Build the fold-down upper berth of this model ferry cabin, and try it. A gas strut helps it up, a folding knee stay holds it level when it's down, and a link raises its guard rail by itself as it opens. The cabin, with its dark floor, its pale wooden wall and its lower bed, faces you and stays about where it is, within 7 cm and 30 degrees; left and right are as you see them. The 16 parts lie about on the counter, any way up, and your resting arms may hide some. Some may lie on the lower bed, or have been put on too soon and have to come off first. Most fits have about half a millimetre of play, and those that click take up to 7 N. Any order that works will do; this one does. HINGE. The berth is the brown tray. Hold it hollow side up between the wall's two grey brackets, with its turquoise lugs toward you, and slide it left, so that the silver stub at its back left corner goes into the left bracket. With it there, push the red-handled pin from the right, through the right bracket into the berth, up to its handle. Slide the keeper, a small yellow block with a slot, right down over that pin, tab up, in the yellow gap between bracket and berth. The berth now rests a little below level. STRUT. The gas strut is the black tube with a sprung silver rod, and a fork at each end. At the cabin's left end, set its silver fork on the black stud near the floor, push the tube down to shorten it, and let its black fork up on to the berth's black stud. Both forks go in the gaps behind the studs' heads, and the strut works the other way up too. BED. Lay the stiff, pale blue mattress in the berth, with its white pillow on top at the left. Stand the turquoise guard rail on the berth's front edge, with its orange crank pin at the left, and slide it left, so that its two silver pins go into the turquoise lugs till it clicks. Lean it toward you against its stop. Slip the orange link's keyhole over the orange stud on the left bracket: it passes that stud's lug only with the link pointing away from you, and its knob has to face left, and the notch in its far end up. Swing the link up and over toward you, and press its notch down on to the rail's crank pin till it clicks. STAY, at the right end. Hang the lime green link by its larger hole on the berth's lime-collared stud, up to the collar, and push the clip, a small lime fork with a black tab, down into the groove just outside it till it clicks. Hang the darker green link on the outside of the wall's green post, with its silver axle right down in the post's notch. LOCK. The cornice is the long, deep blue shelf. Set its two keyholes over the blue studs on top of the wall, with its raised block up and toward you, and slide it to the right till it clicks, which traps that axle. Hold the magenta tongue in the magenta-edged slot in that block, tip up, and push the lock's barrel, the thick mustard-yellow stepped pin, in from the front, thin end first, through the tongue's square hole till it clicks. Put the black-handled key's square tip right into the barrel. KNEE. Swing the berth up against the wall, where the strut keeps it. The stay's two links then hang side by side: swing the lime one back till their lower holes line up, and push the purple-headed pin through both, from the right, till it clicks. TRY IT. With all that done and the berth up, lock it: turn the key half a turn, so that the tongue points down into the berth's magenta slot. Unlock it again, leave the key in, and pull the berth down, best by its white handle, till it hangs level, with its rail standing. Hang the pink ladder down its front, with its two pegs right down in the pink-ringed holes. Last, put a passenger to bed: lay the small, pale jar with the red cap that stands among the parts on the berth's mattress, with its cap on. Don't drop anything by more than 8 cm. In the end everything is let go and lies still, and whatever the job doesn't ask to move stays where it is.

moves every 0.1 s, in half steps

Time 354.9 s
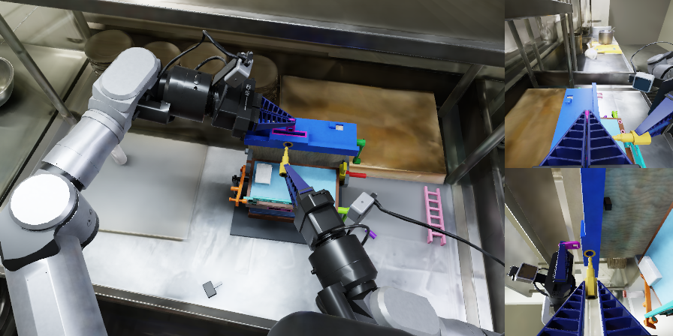C560 R514643335468500595500600500018e600666250 L519631351597519487487501401005e429616298

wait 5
L500502500501500502496
L498504501502500506496
hold
hold
hold
